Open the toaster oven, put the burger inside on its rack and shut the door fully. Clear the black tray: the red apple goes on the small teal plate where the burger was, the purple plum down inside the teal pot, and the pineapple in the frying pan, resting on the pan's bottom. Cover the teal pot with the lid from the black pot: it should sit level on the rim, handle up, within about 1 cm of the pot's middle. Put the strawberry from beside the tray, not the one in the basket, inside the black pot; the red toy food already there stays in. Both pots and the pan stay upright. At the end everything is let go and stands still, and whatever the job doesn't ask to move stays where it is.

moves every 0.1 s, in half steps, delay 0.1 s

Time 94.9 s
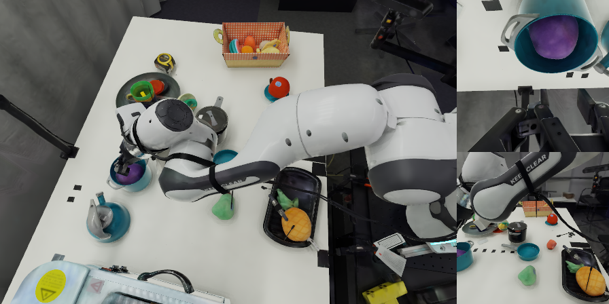C564 R423666326440579510484500401037e571587302

R544508492499498494500
R532512493
R526508494
R524504494
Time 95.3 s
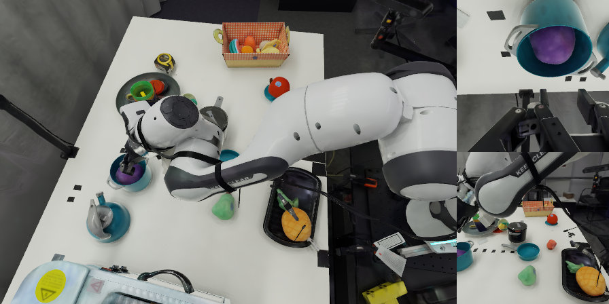C564 R426666325440580510484500401037e573581301

R522504494
R520506494
R514508495
R508510495
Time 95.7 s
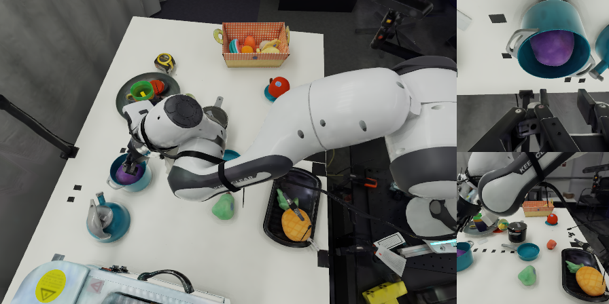C564 R429666325442581509484500401037e574579301

R500508498
R496506500
R494502502
R494502502
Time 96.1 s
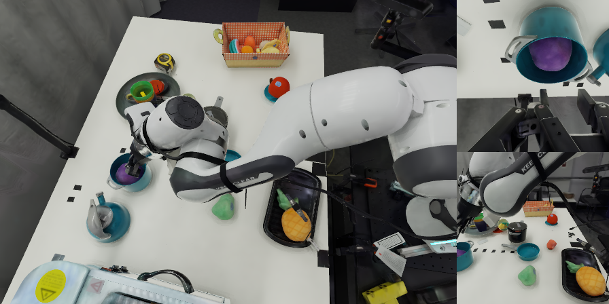C564 R429666324442581509485500401037e574578301

R494502502
R494500502
R494502502
R494502502
R494500502
R494500502
R494500502
R494502501
R494502501
R494502501
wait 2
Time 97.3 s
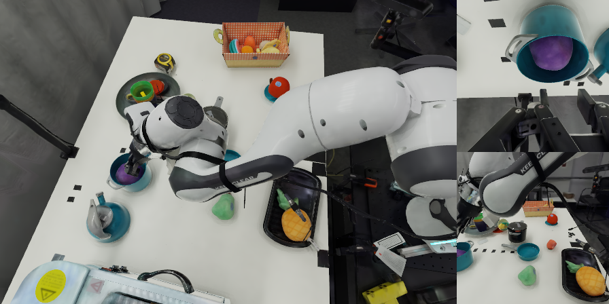C564 R429667325442581509485500401037e574579301

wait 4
R504500502e502496500
R508500505498504498500e504492502
R517500513498508496500e506486503
R528500520496514494500e511478507
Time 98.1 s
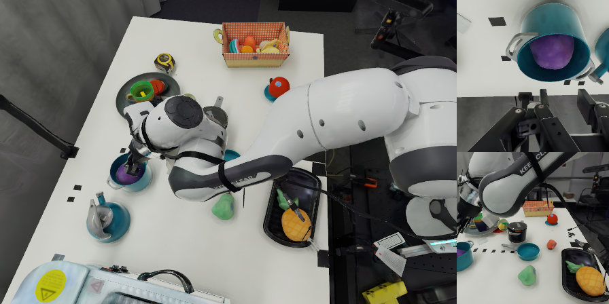C564 R428667325442581509485500401037e574579302

R539502529495522490500e515470511
R553502536495528488500e521458512
R568498542493532489500e527446514
R580496545493536487500e533434513
